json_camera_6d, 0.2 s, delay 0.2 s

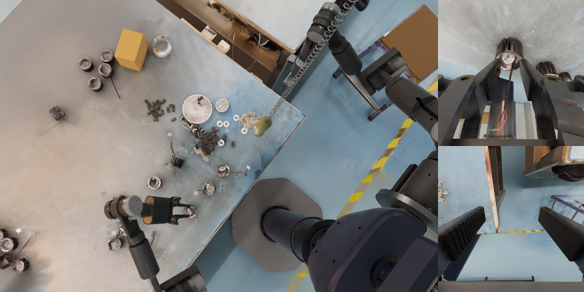R 288 -256 1312, 4 17 99, 66 -74 10, 74. L -123 239 1294, 55 16 82, 9 -99 13, 30. Camera 1376, 1 -14 -99
{"right": {"position": [0.288, -0.256, 1.312], "rotation": [-0.751, -0.646, 0.139, 0.659, -0.745, 0.101], "gripper": 0.074}, "left": {"position": [-0.123, 0.239, 1.294], "rotation": [-0.831, -0.002, 0.556, 0.093, -0.987, 0.135], "gripper": 0.030}}

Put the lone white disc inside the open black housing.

{"right": {"position": [0.288, -0.258, 1.313], "rotation": [-0.751, -0.646, 0.138, 0.660, -0.745, 0.102], "gripper": 0.074}, "left": {"position": [-0.126, 0.239, 1.291], "rotation": [-0.831, -0.002, 0.556, 0.093, -0.987, 0.135], "gripper": 0.064}}
